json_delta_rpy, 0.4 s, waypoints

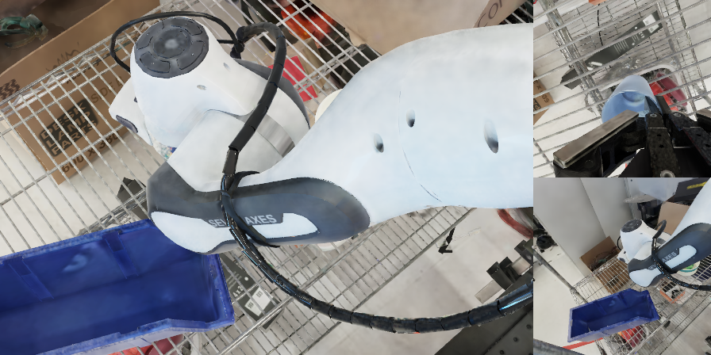R 705 177 59, 8 -2 -100, -93 36 -8, 5. Camera 340 332 864, 35 -26 -90, -60 -80 0

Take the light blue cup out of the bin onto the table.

{"arm": {"position": {"x": 3.3, "y": 0.1, "z": -4.3}, "rotation": {"roll": -0.5, "pitch": -0.6, "yaw": 0.4}, "grip": 0.00}}
